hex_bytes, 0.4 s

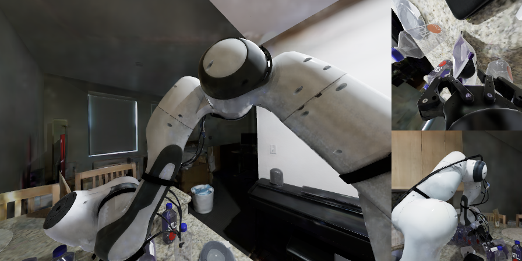R -217 427 457, 21 79 58, -82 46 -33, 68. Camera 535, 0 -1 100, 100 2 0

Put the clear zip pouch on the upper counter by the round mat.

68A5BA583800800800AE0
